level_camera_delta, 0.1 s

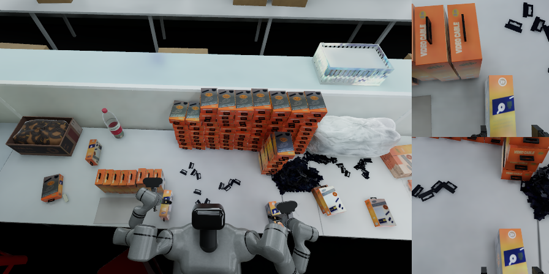R 393 1232 284, -5 91 42, 99 0 12, 66. L -241 1239 355, 4 98 20, 100 -2 -9, 66. Camera 1395, 0 84 54, 100 0 0

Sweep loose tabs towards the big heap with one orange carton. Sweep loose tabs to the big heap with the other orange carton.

R506502485498500500500 L498501499500500500500
